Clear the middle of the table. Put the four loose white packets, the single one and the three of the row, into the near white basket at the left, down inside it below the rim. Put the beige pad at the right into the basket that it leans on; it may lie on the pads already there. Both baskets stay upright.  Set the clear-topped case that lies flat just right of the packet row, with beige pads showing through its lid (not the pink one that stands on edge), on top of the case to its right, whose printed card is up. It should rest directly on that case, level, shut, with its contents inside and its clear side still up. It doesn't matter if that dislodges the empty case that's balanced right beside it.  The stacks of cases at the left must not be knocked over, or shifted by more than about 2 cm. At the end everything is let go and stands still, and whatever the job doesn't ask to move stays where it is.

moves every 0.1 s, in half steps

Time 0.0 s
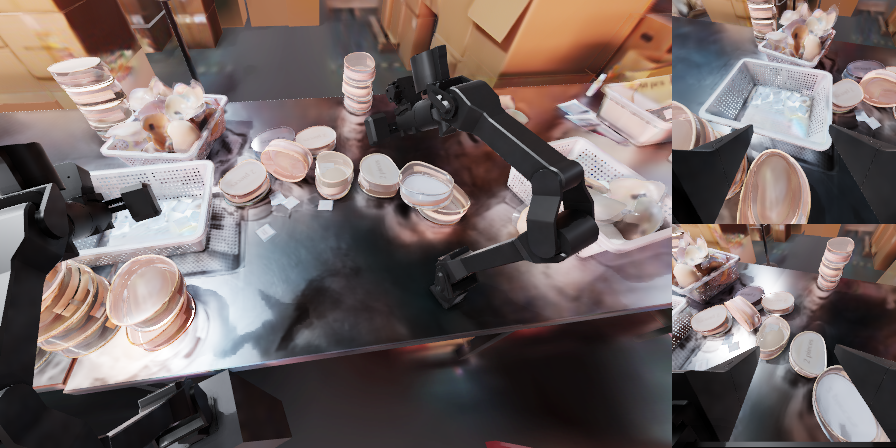C553 R534598406465563569590502544086 L395601340468564570591500542087

R492510513498496498492 L515504510502504500500
R484520528499492496492 L530510519502510500500
R469536548497486491484 L557520537506518499500
R461546561496482489486 L577524550508524499500
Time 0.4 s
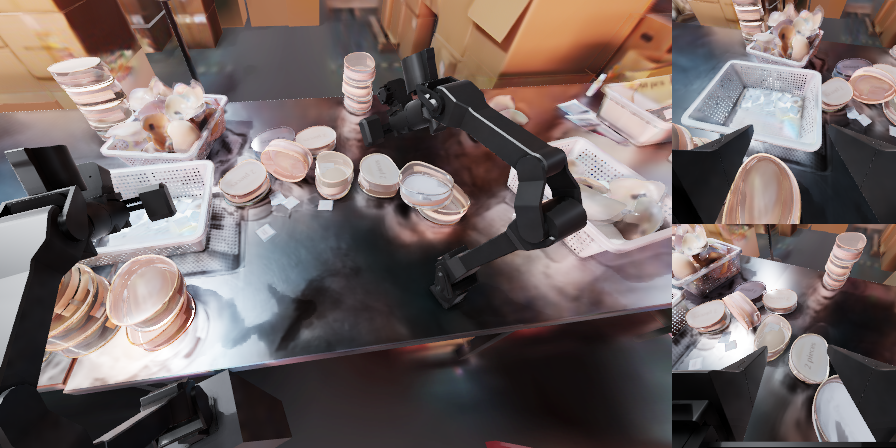C553 R530604412463566566586499550062 L403603346474562574594499534086

R458552566494482489479 L598530563510530498500
R457550568496482489491 L607534569512532498500
R457548568496480489476 L610538573512534498500
R455550568496480487492 L610536573512534500500
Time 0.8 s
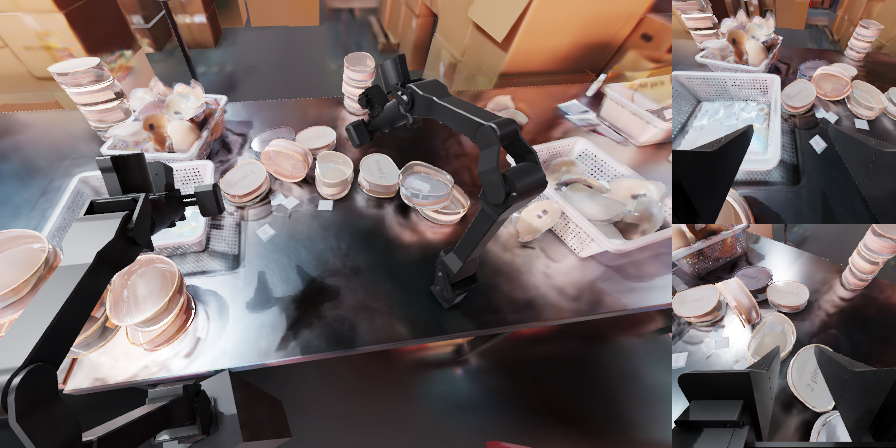C553 R522615426460572557579495562031 L424610360492556583599496512086

R457550568496480487477 L609540571512534500500
R459552571494482489492 L609544569512534500500
R463554569494480489478 L607550569512536498500
R470558568494480487493 L605554566514536498500
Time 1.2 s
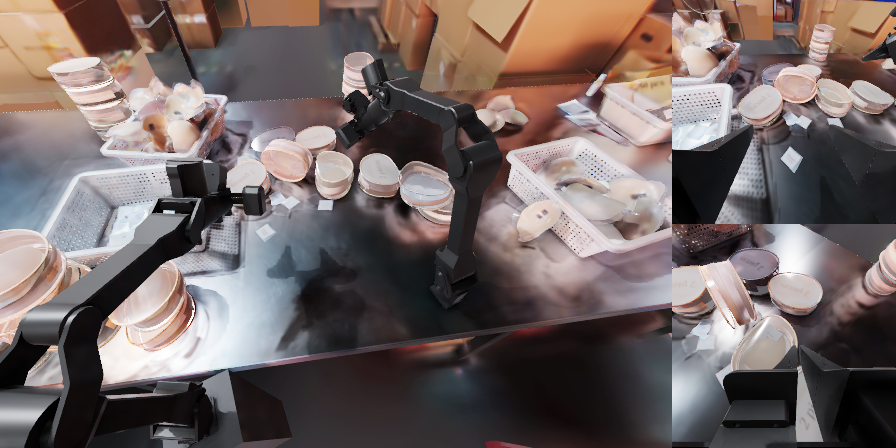C553 R514626440459577548569492572002 L445620374513548586599495488086

R476560567496480487500 L602564564514534500500
R480562568496480489500 L600568563512534500500
R485558558496482489500 L598574561512534500500
R490552551496484489500 L596574561514536498500
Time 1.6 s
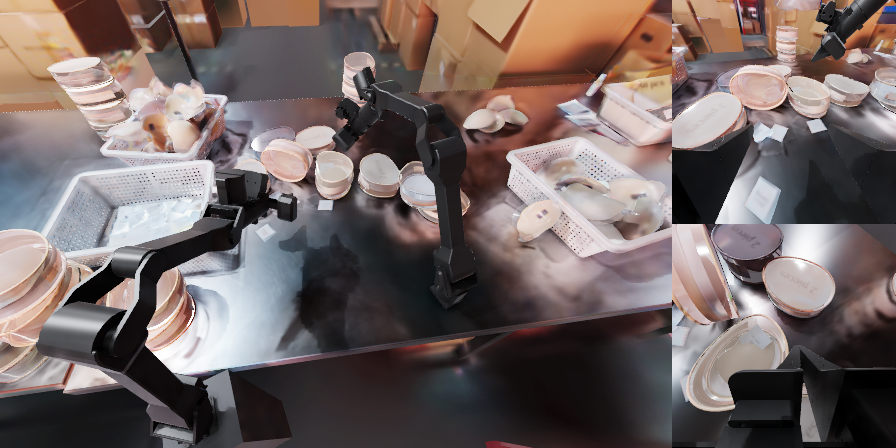C553 R511639452459582540558490581000 L465635386534541585593497464086

R495534536497490493500 L592578560514534500500
R499520522498494498500 L592576560512534500500
R499508510 L578570560510526500500
L566566560506516499500
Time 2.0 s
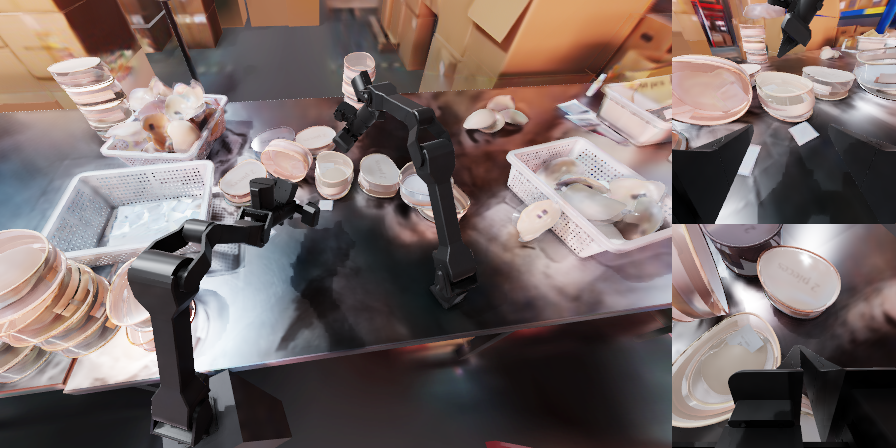C553 R510643456460584537555490583000 L482650398551535579584499446086

L549552552504508501500
L536540544
L520524527
L509512518
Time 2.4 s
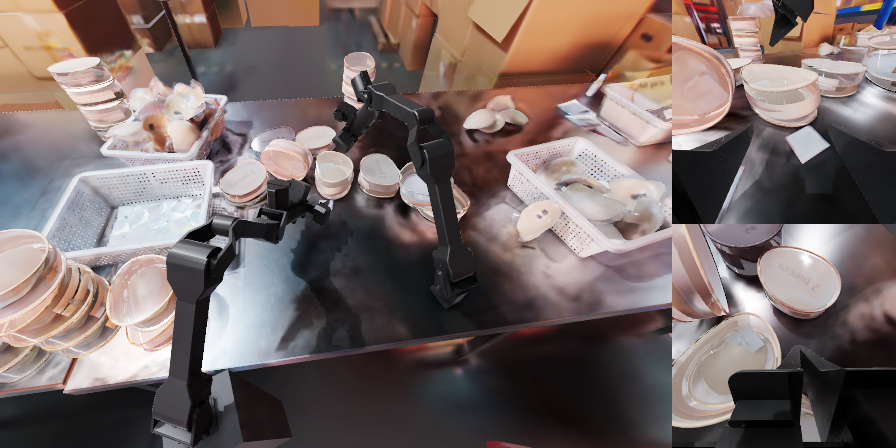C553 R510643456459584537555490583000 L488658405553534578583500444086

L503504507
hold
hold
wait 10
R502516500 L510510512500500498500
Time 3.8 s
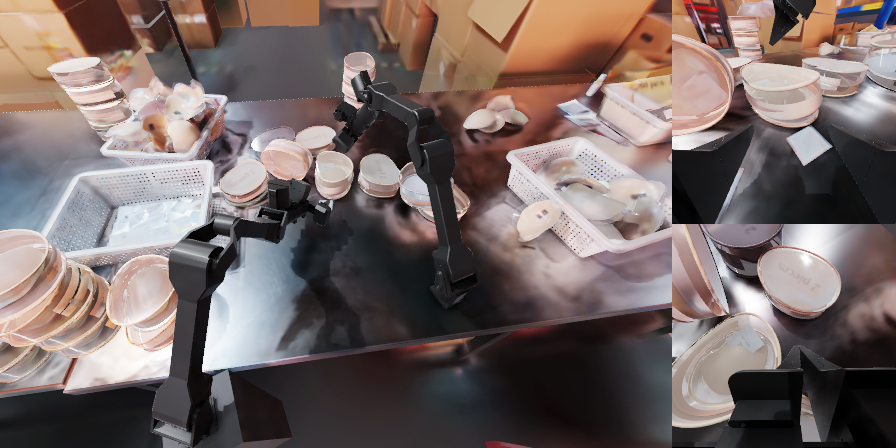C553 R510643456459584537554490583000 L488658406553534578583500444086

R504534499 L519520521498498498500
R503554496500498500500 L527524534
R501562494 L532524543
R499548494 L527514536
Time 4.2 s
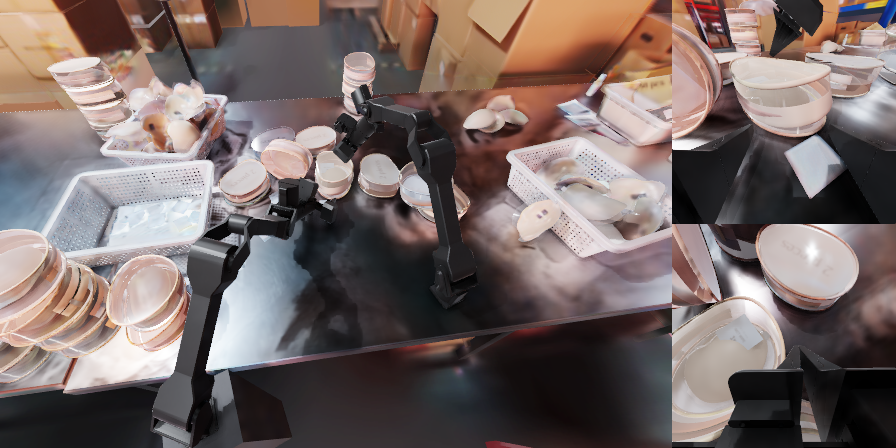C553 R511653455459584536554490584000 L494663413552534578583500445086

R499532496 L517504525
R498512500 L508498511
R498504500 L501498504
hold
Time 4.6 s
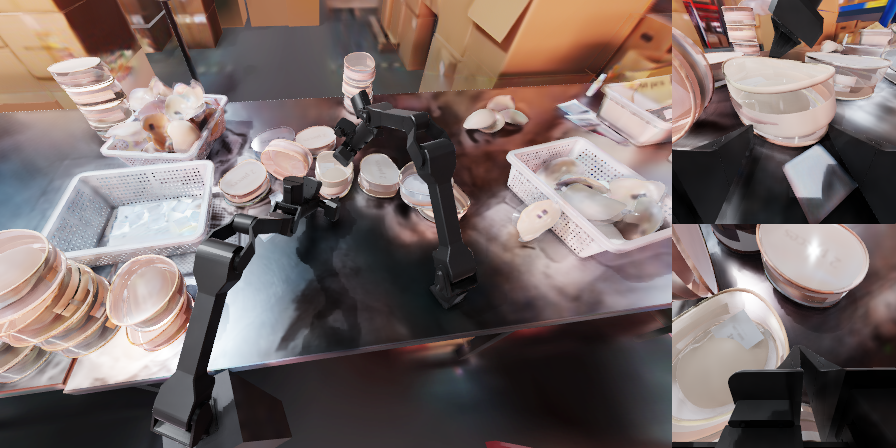C553 R510656454459584536553490584000 L496664415552534578583500444086

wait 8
R499502496 L499500504
hold
hold
hold
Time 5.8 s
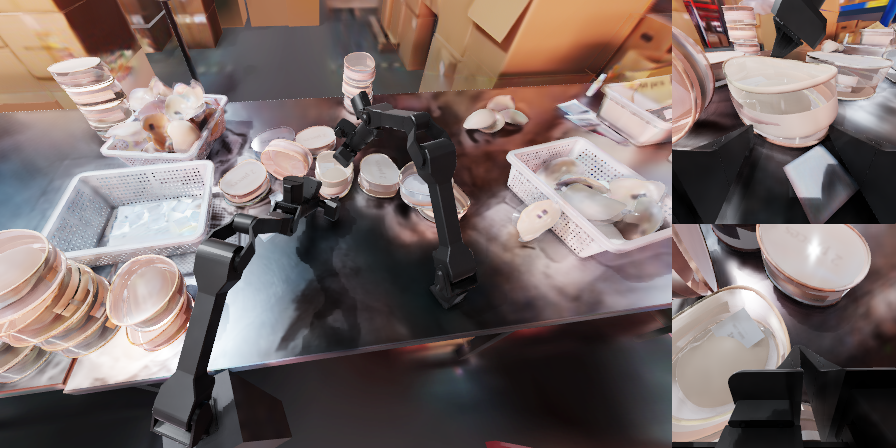C553 R510656454459584536553490584000 L496664415552534578583499444086

R496502489 L506496511
R496502487 L506498513
R496504489 L503494509
R493504491 L502496502
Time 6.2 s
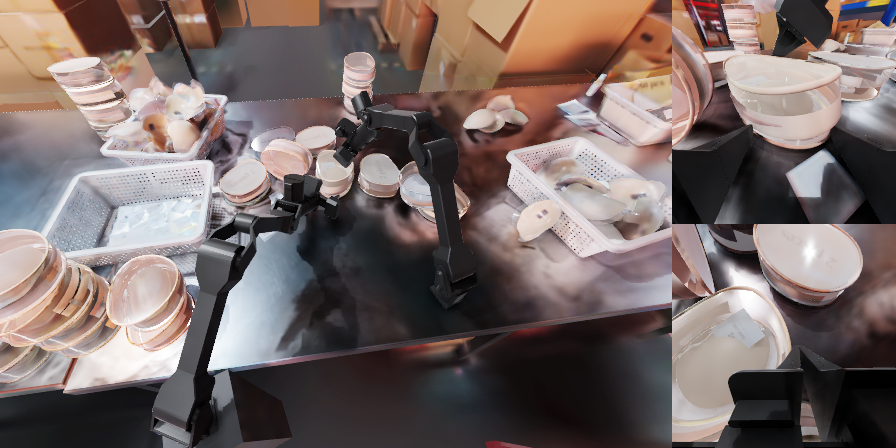C553 R511655454460583539555487583000 L496664417552535578583499445087

R491506491 L501494504
R491506491 L502496502
R493506491 L502496502
R493506491 L500496502
R493506491 L502496500
R493506491 L502496500
R493508491 L502496500
R493506493
R493506493 L502496500
R493506491 L502496502
R493506491 L502496500
R493508491 L502496500
R497492491 L506474501
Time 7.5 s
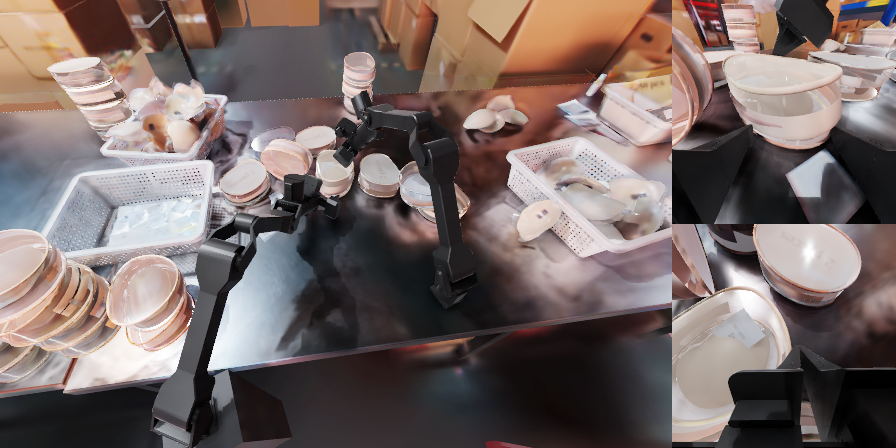C553 R511655454460583540555487582000 L496664417552535578583499444087

R501478490 L510452500502498500500
R501452490 L512424502
R501434490 L512398504
R499422492 L505390505
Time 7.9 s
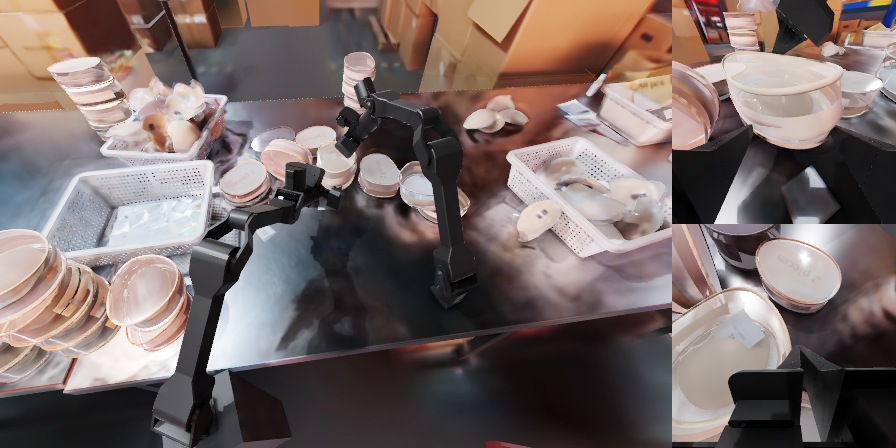C553 R513643454460582540556487582000 L498652417551537578584499445087

R496422489 L501392504
R492456489 L501428504
R492492489 L501464504
R491512491 L502486502
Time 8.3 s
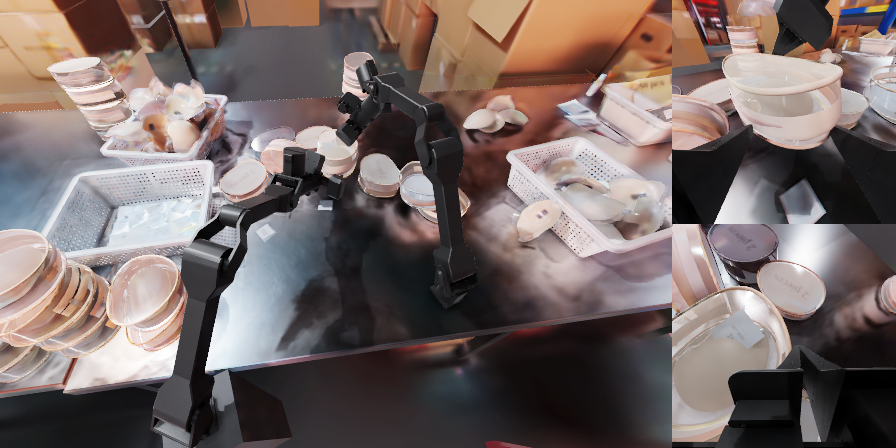C553 R513635454460582541556486582000 L498643417551537577584499445087

R491512491 L502486502
R487508490 L502482502
R491508491 L499482504
R489508490 L499484504
R491508491 L499482504
R489508490 L501482504
R489508490 L499482504
R489508490 L502482502
R489508490 L502484502
R489508490 L499484504
R510510489 L520484503505500497500
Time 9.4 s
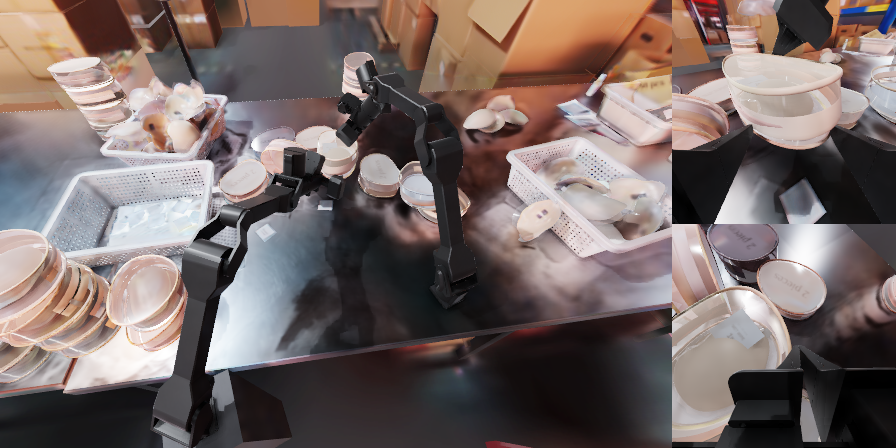C553 R513635454460582541556486582000 L498643417551537577584499445087

R530508490 L540482504507500495500
R554508492 L564482504511500494500
R566510492496496499500 L576482505513500494500
R572510491 L584484505511500494500
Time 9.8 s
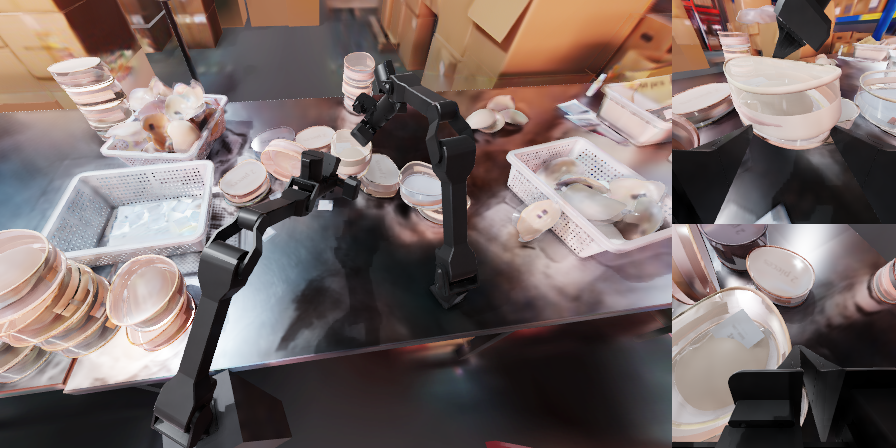C553 R525635454461582541556486582000 L509643417553533579583499445087

R572508493 L584480505511500492500
R572510493 L582480504511498492500
R570508492496496499500 L582480504511498492500
R558510492 L570484502511500494500
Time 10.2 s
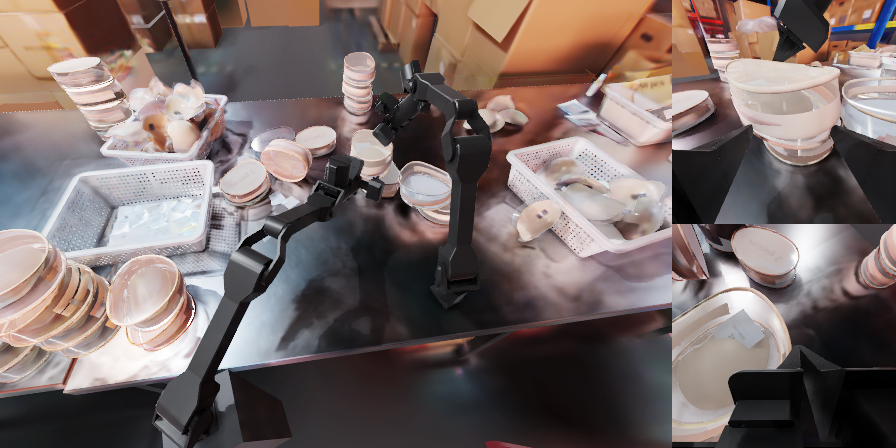C553 R543635454461583541555486582000 L528644418553526580584498445087

R546514493 L554486504511500496500
R522522491 L532496505507500495500
R507528491 L518502505505500497500
R495528491 L505504505
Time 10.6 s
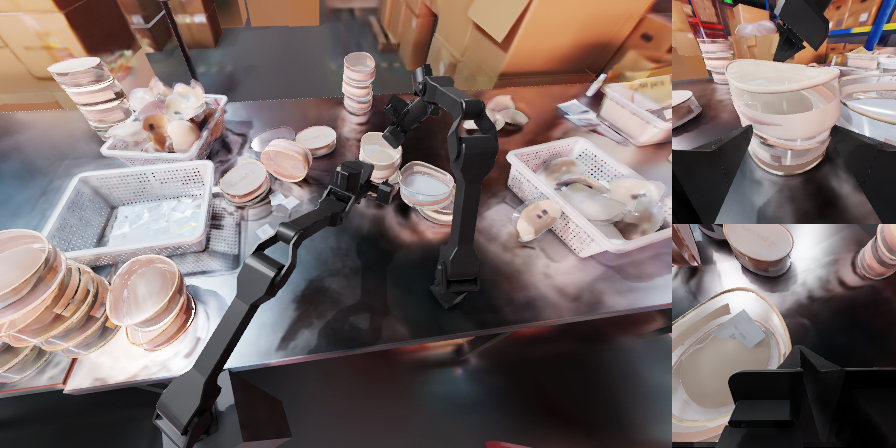C553 R549638454461583540555486582000 L534648418554524581583499445087

R491528491 L501502504
R489520492 L500494502
R489516490 L500490502
R489510490 L500486502
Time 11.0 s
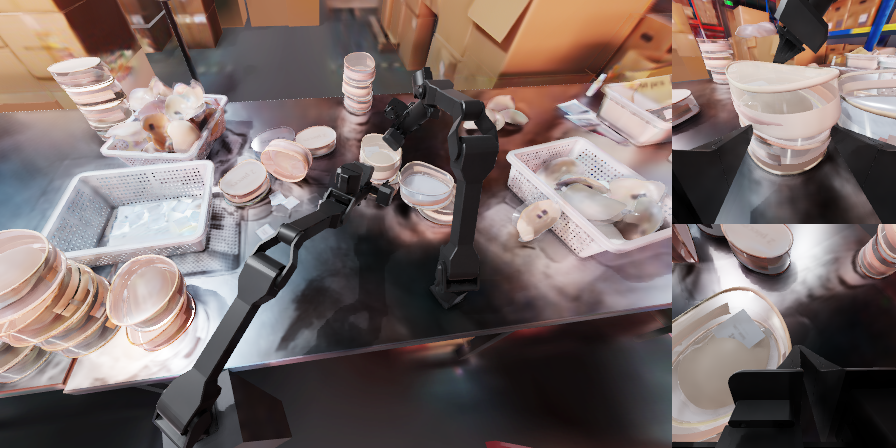C553 R549639455461582541555485582000 L535649418554523581583499445087

R489510490 L500486502
R489512490 L500486502
R489510490 L500486502
R489510490 L500486502
R489510490 L500486502
R494510497 L500488502
R498510502 L498490500
R501508508 L496494497
R504506513 L495494495
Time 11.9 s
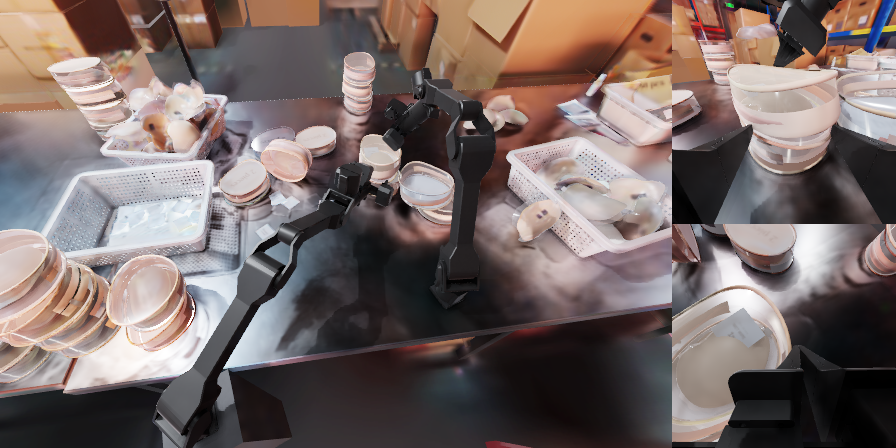C553 R549640455459583537554489583000 L534648418554522581584499445087

R511490518500502500514 L489496482
R517474519500504500506 L482498471
R534440513506524503507 L463506450
R549418507510542503500 L449508434500500500495
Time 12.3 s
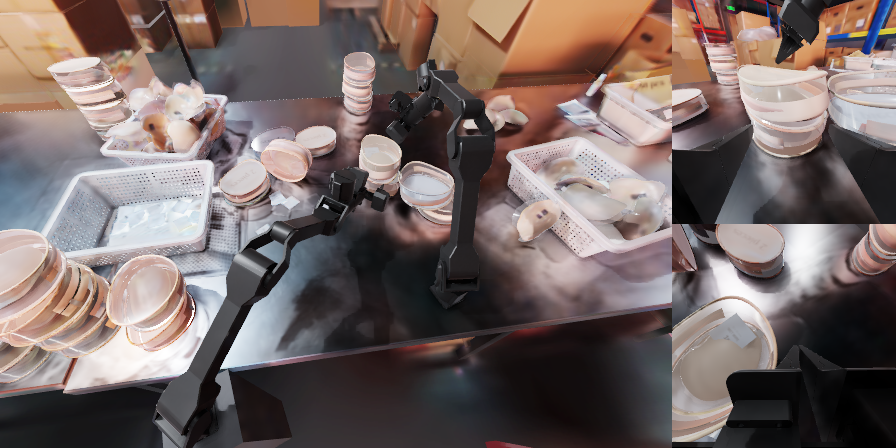C553 R553633458462582542562488578004 L529648410554521582584499445085

R560420489511552506509 L426504440481486505493
R565428473511554506500 L414504453462474512500
R570462438509548505507 L404498463453466515500
R576484410509542505506 L402500465451466515500
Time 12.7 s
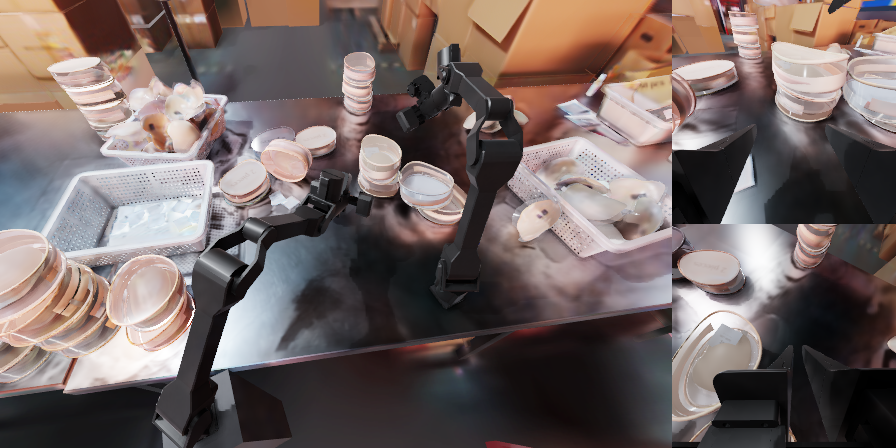C553 R565621452477578558584485553011 L514648402540541582591495458079

R579502392510540503508 L413508475453468515494
R578504386510542503505 L423514484455470514494
R578506384510542503508 L446528498458472512500
R580508385508540503505 L458536508462474512500
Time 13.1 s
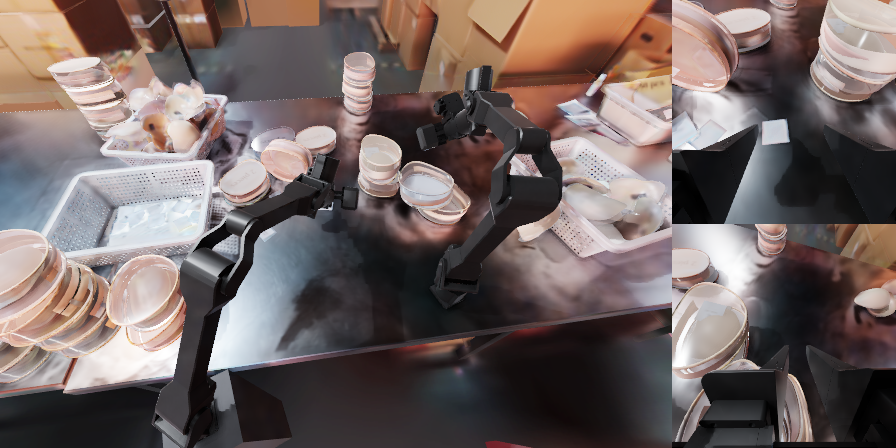C553 R582621427496573568596484523022 L498651399516571569598495483074

R580506385507540505508 L478540515468478509500
R578504382509540505505 L487540516474482508500
R578506382510540503509 L496528514483488506500
R580506383508542503506 L497518510490494502500
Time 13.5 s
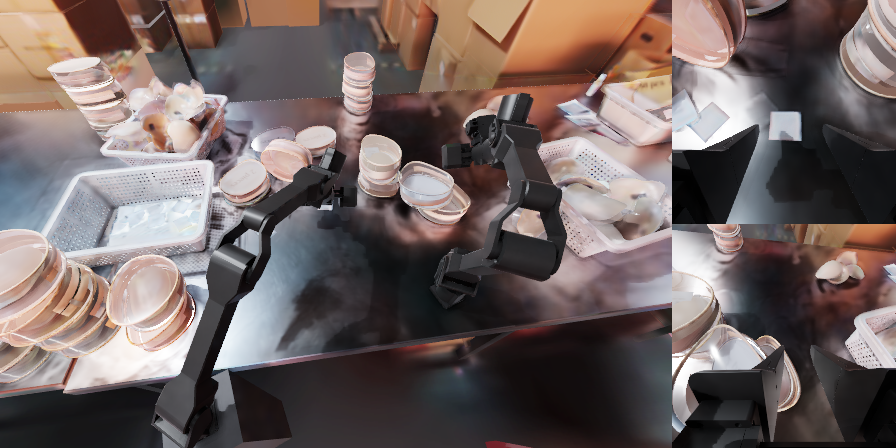C553 R598621403514568572599486494032 L496658401505582558600498494073

R580506385508542503508 L499506506
R580508385510540503505
R587518392510542503509
R594526399510544503506
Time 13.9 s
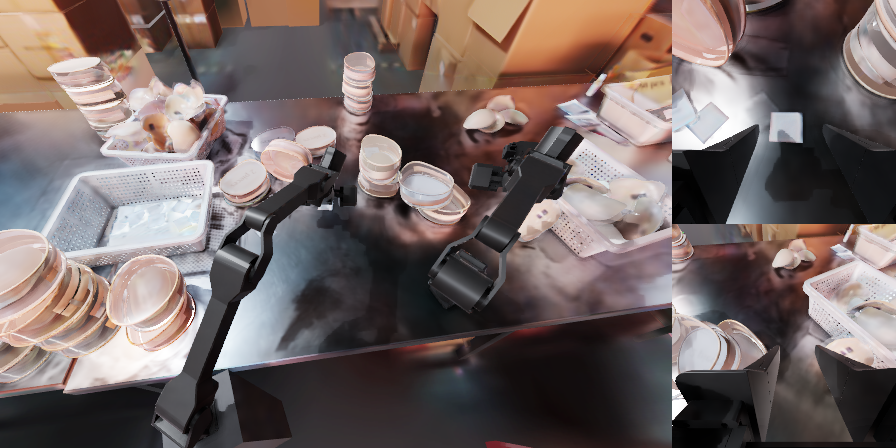C553 R615624381533564569593490464042 L495659402504582557600498495073

R602538412510544503500
R609546423510544503500
R604554443510540503500
R595556458508536503500
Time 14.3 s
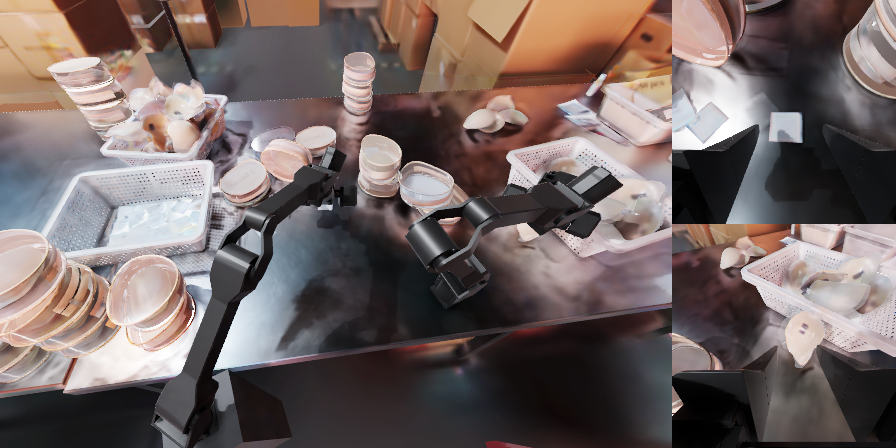C553 R633632368550561562580495440044 L495659402504582557600498495073

R575548475506526503500
R557540484506520503500
R533524493504512503500
R519514495502508500500
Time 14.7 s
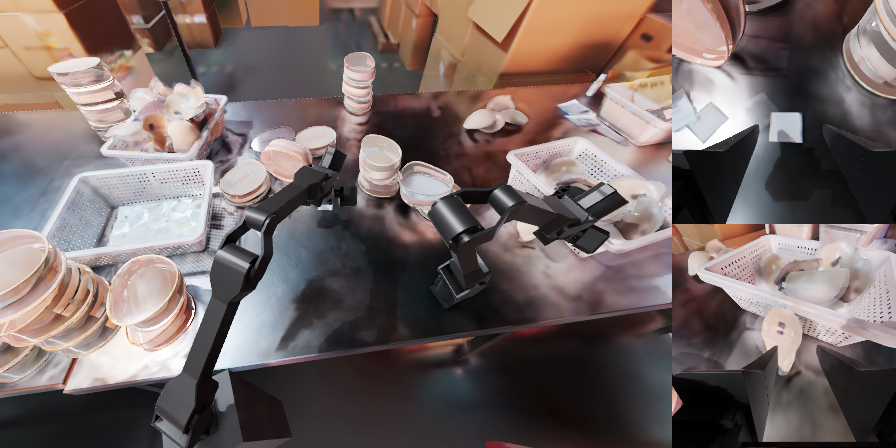C553 R646640364558560556570499428044 L495659402504582557600498495073

R509506497
hold
hold
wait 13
R508508511
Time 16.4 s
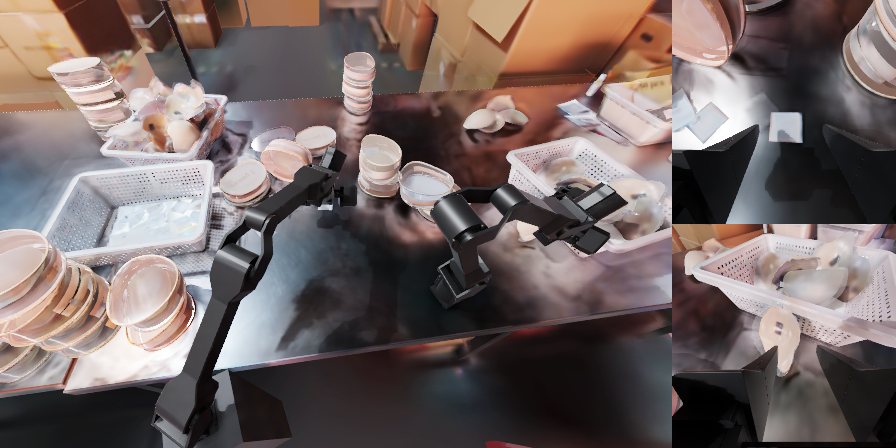C553 R646640364558559555569499428044 L495659402504582557600498495073

R519514519502504500500
R526520526 L497516508500502502500
R528524528504504501500 L494530515497504504500
R528524527 L496532514497504504500
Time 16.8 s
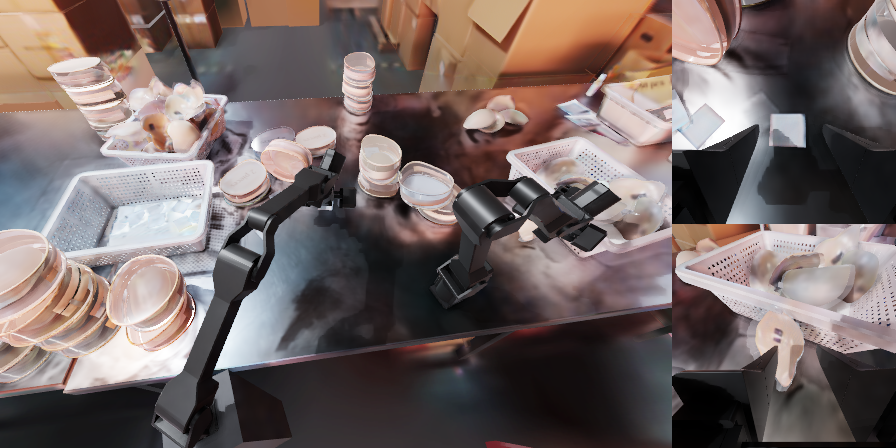C553 R652644369560559555568500426044 L495663404504583556600500493073

R528524527 L497526510
R521520519 L499520504
R516514515 L500520502
R509508505500500500495 L498512500500502500495
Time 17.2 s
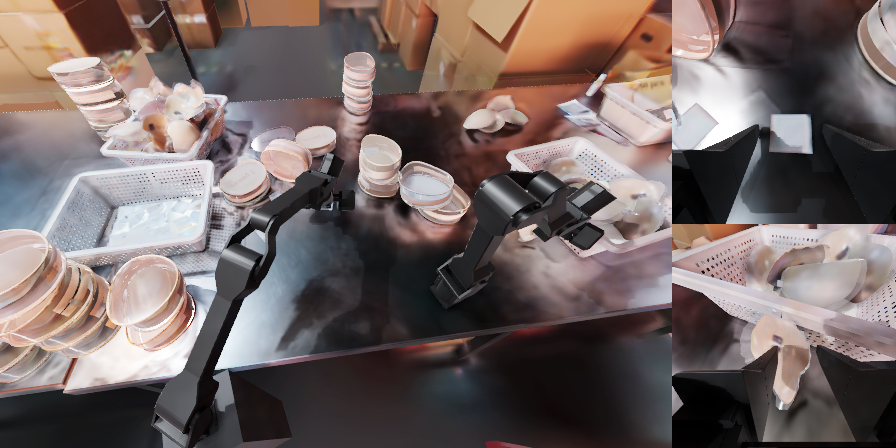C553 R655648373560559555567500426042 L495666405504583556600500493072

R504502503500500500495 L498504500500502500495
R500500500500500500491 L500504498500502500491
R500500500500500500491 L500504498498500502491
R500500500500500500491 L500504498498500502495
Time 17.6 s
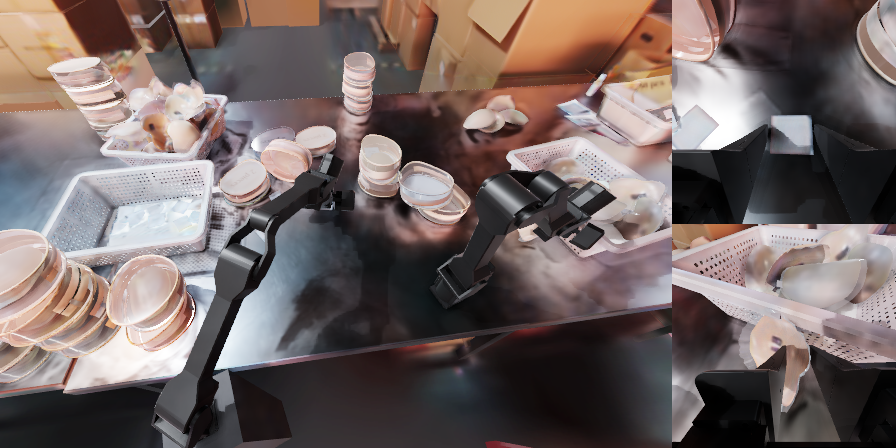C553 R656648373560559554567500426025 L494666405505582557600500492053

R500500500500500500491 L500502500500500500491
R500500500500500500491 L500506498500500500491
R500500500500500500494 L498502500500500500491
R500500500500500500495 L498502500498500500491
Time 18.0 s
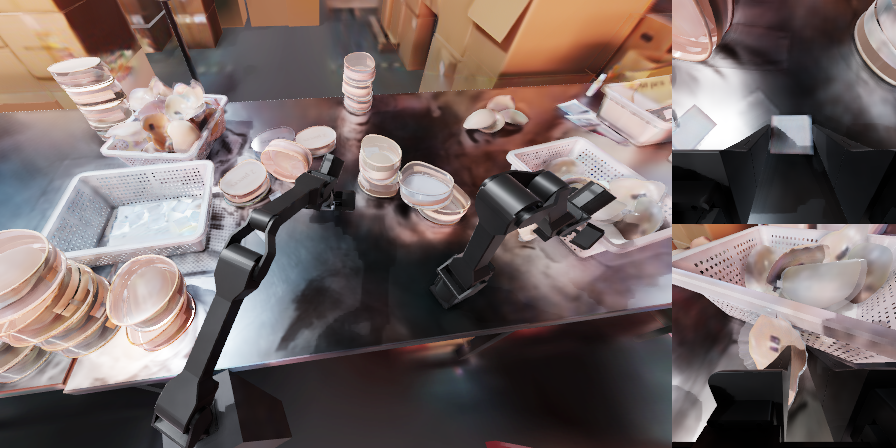C553 R656648373560558555567500426013 L495666405505582557600500492046

R500500500500500500495 L498504500498500500495
L500502500500500500491
L498502500500500500495
L498502500500500500495
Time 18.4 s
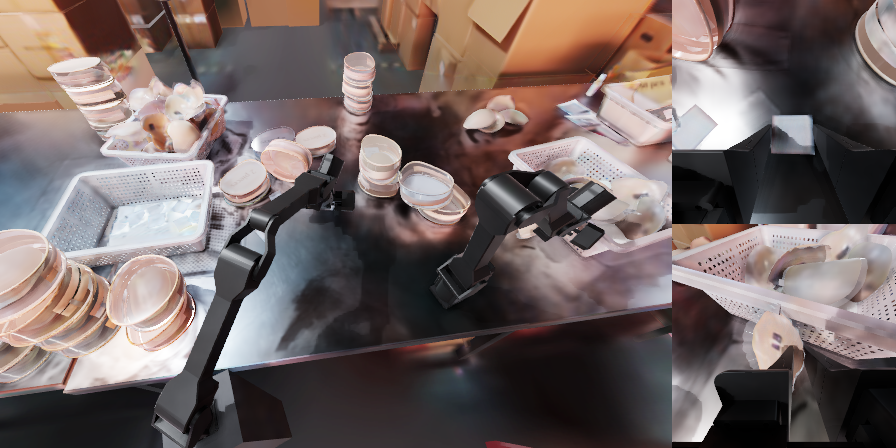C553 R656648373560558554567500426010 L495666405505582557600499492044

R488496498500500500495 L502492498500500500495
R481494493500500500495 L500480498500500502506
R467484489500500502495 L499464494
R458474486 L498452488
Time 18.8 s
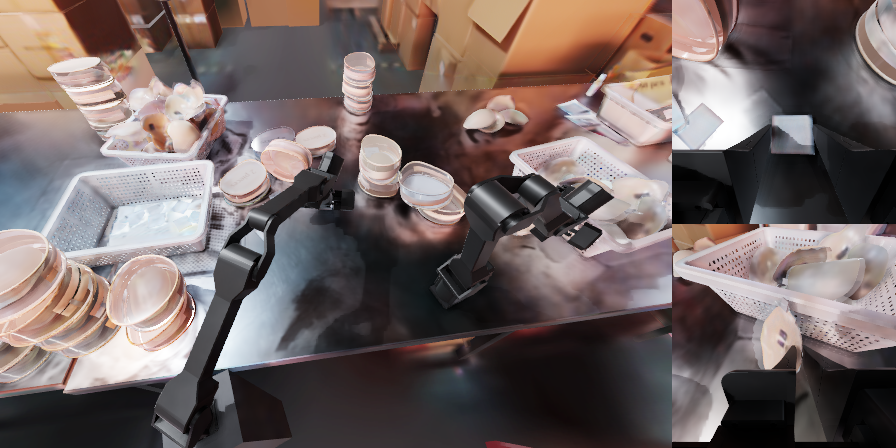C553 R651646371560559554567500426005 L494663403504583555600501492044

R465460489 L500448486
R479454493 L500454486
R490460497500500500506 L501474490
R496472497 L500486498
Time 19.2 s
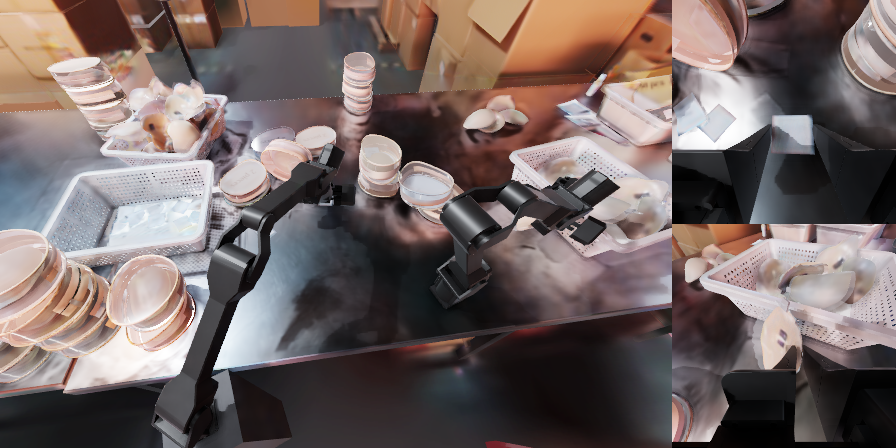C553 R647638370560559554567500426005 L494657401504583556600501492044

R498488500 L500494502
R500496500 L500494502
L502492500
L502492500
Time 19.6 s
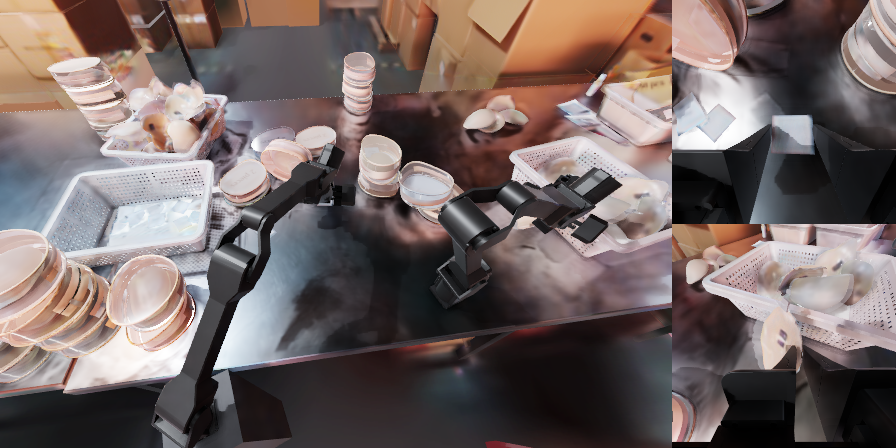C553 R647637370560559554567500426005 L494657401504583556600501492044

L500496502
hold
hold
hold
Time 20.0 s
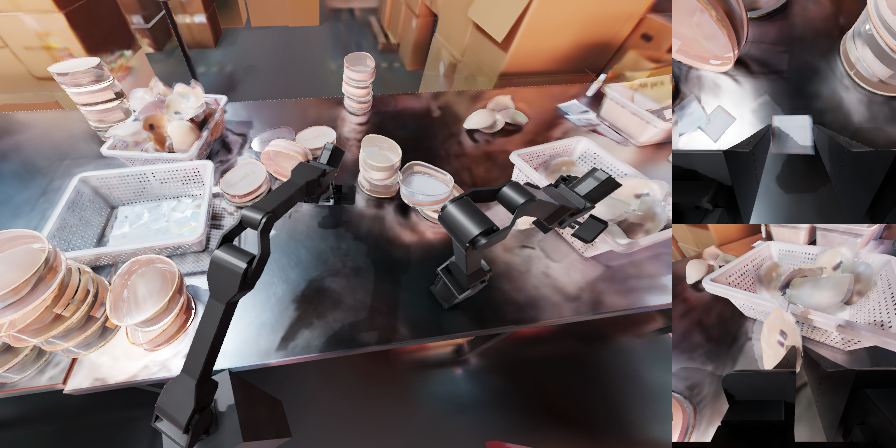C553 R647637370560559554567500426005 L494656401504583556600500492044

hold
R498482500492494499500 L499482494500498500500
R498462500484488496500 L498466488
R500430500471480494500 L487438476502494498500
R498408500461474492500 L479416466504490499500
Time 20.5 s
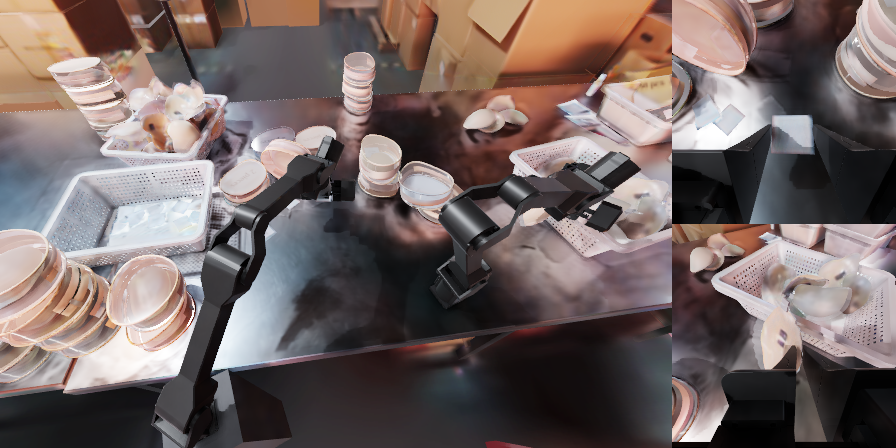C553 R647627370556565552574489434005 L493647398503582557600500495044

R510400503451470491500 L453406461504486501500
R521408505447466490500 L431404461504486501500
R551432514447464492500 L400424469506486501500
R572454519447466492500 L380444476506486501500
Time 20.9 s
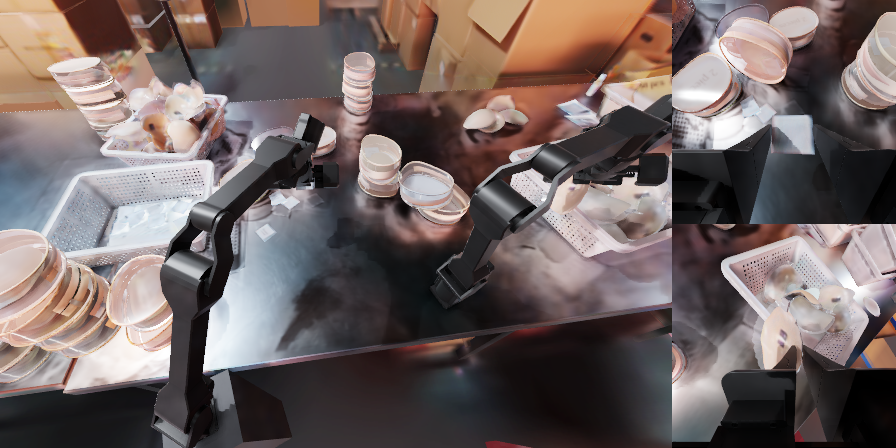C553 R654611372549578539586465462005 L477629392497580560600500505044

R595478524447466490500 L369472484504486503500
R607490528449466488500 L366486490504488503500
R605510528449466490500 L365494494504488501500
R595522524447466492500 L363496496504488501500
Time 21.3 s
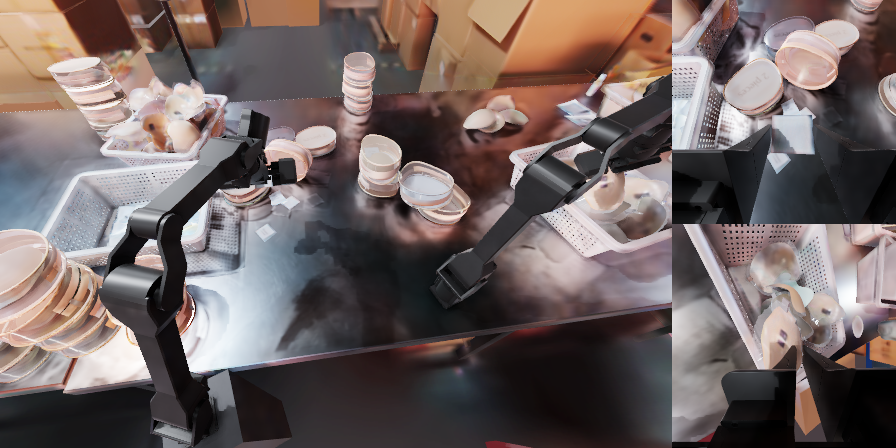C553 R675611377546586521588453499005 L450625390491578562599501514044

R570554519464478495500 L363496496506488501500
R550580516484490498500 L365498496506490503500
R525600508 L363496496504490503500
R510608503 L363496494504490501500
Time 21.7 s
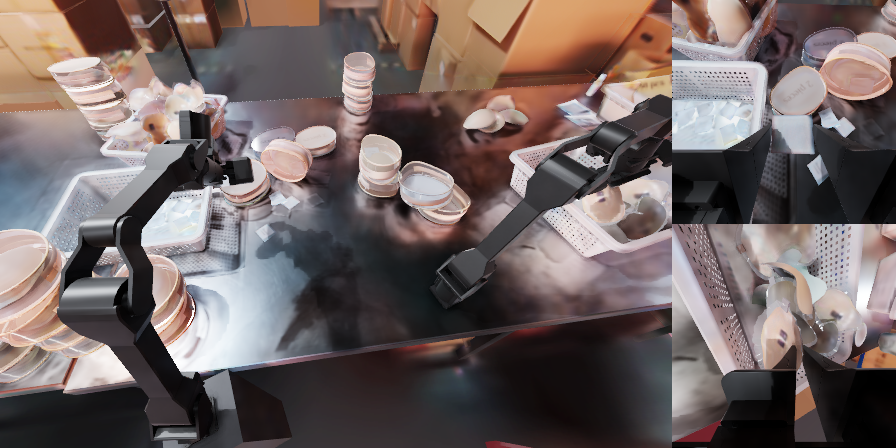C553 R683628379546588514587453511005 L422624389485575564598501522044

R502592500 L363494494504488501500
R502574502 L365496494504488501500
R500546500 L365498496504488501500
R500526500 L365502498506488501500
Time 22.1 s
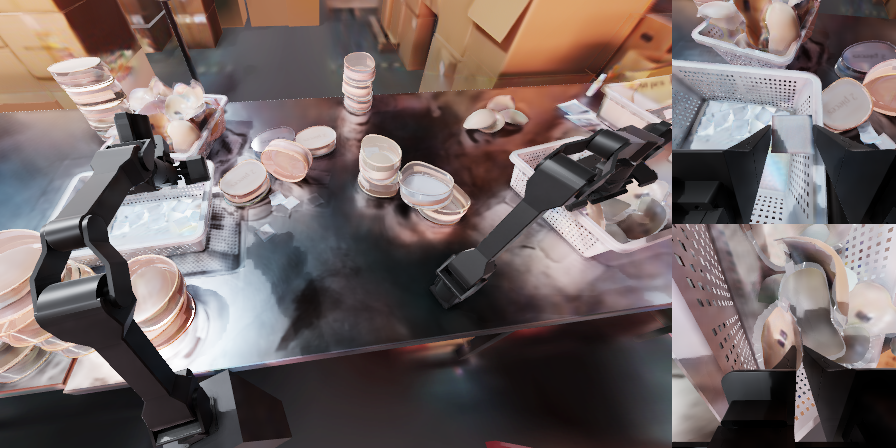C553 R683640379546588514587453511005 L398623388480573565596501529044

R500510500 L375530499504490501500
L387556501500490500500
R500500500500500500522 L422596505492494497500
R500500500500500500522 L450618507487498494500
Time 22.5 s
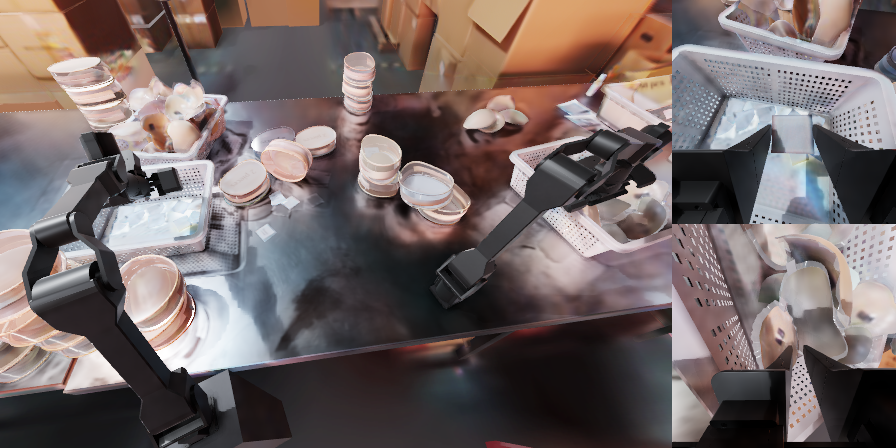C553 R683641379546588514587452511021 L375637388476574562593500536044

R500500500500500500514 L476620509487500494500
L489610508486500496500
R492486499 L495584507490500497500
R486472496 L499566504494500497500
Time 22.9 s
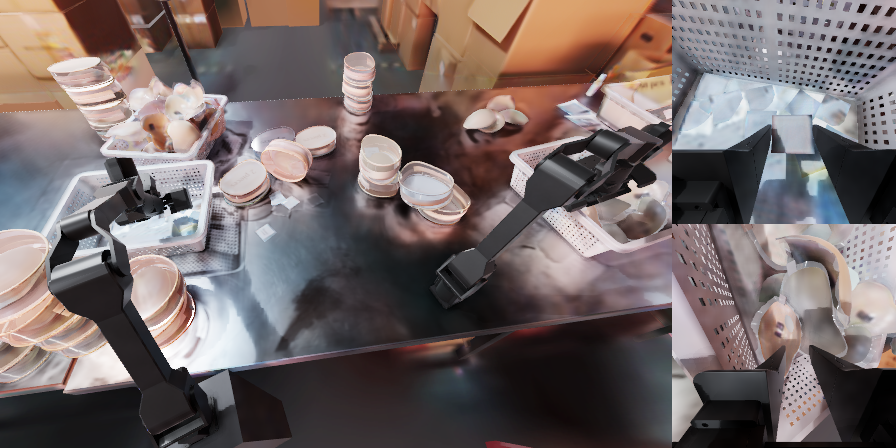C553 R682640379546588514587453511027 L373656389479580556594500535044

R477446492 L500538502
R471428490 L498522500
R471414490 L500508500498502500522
R475408490 L500506500498500500522
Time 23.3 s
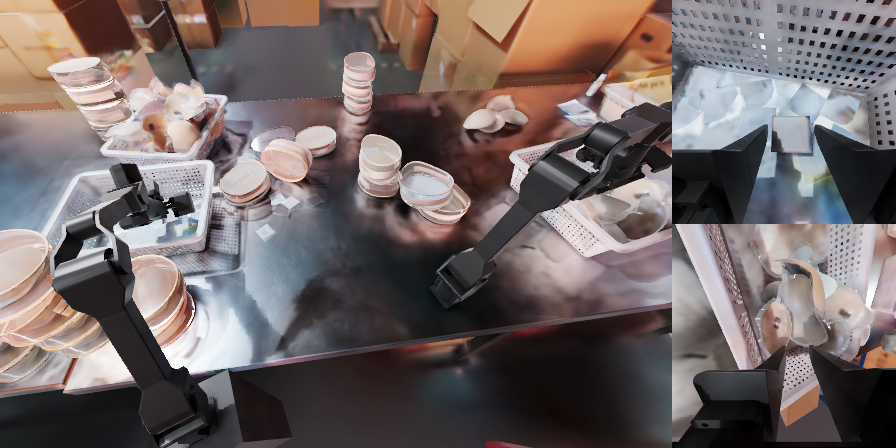C553 R677625377546588514587452511027 L373660389479580556594500535061

R481422493 L500502500498500500513
R487434494
R492458497 L501482496502500500500
R496474497 L503464496
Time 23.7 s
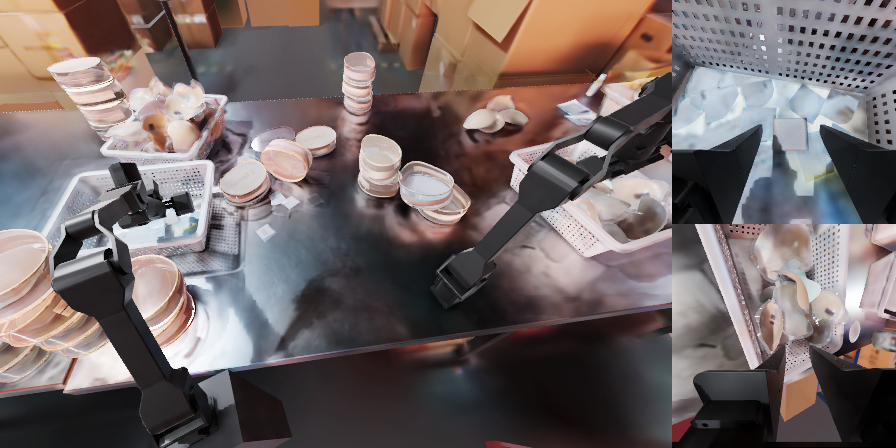C553 R675613377546587514587452511027 L373658389479580556594500535065

R498490498 L505428495508500503500
L505400493510500503500
L519380493514500504500
L531370493516500504500
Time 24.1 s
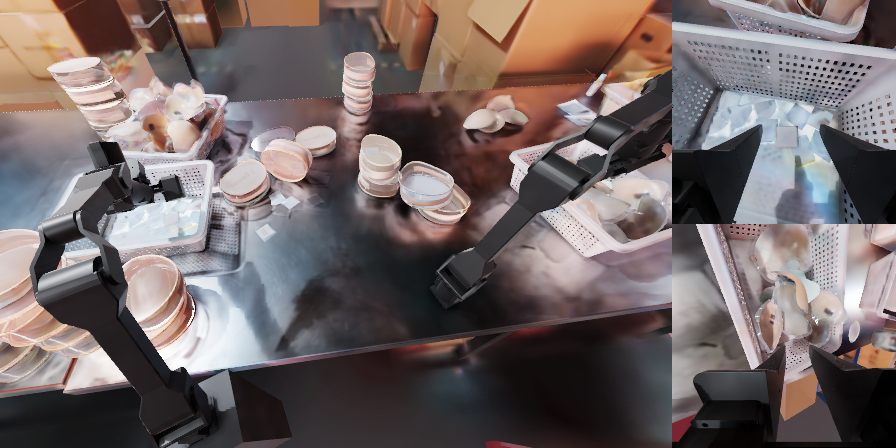C553 R675612377546588514587452511027 L375638388477575562594500535065

L567394500510500503500
L592420506504498501500
L619462514498496498500
L631486518496496497500
